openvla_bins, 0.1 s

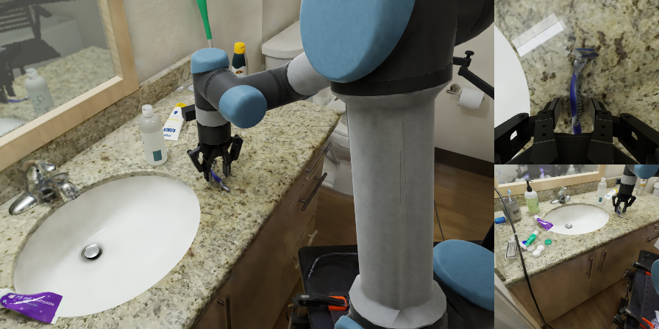R -73 20 947, 1 79 62, 87 -31 39, 38. Camera 631, 0 -79 -62

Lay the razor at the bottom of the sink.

128 129 128 128 128 128 114
